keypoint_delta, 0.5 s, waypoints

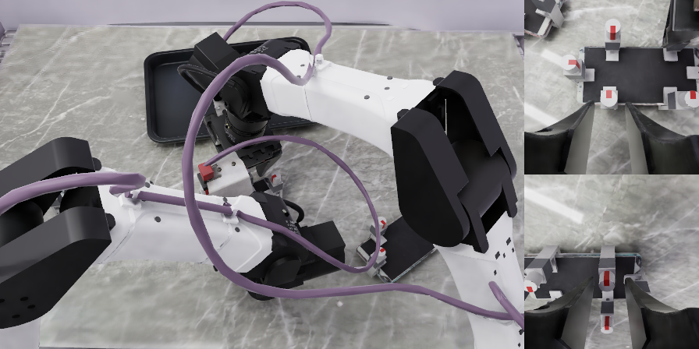R -23 645 451, -14 95 27, 89 0 46, 35. L -56 653 349, -38 52 77, 89 -2 46, 33. Camera 711, 0 82 57, 100 0 0

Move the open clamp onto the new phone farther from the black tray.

R497517503503500501494500498 L498513508492499498500496502
